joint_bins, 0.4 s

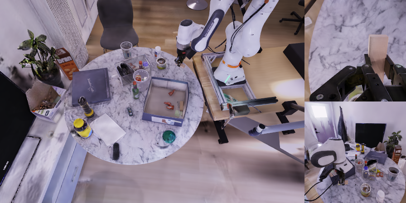R joints 9 -7 -33 -168 -11 161 33, 306 -117 147, -2 1 -100, 73 69 -1, 25. Camera 639 800 1136, -7 -53 -85, -99 13 0

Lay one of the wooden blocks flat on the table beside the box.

33 192 242 151 255 172 21 0
